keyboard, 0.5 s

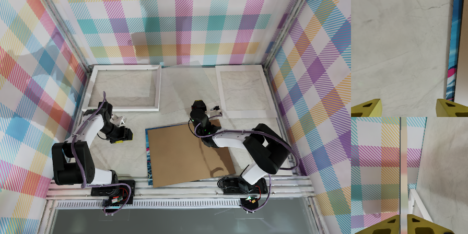R 96 789 531, 2 23 97, 12 96 -23, 2. L -266 878 375, 34 94 0, 94 -34 3, 45. Camera 951, -2 87 50, 100 2 0

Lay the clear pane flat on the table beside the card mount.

R> a10 f5 w10 k1 e4 x2
